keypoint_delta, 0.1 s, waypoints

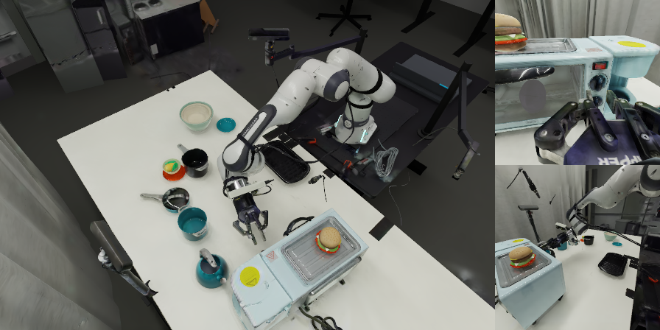R 42 1067 512, 38 23 -90, -92 -1 -39, 30. Camera 1219, 0 79 62, 100 0 0

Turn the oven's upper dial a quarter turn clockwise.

R503506471495498497494494498
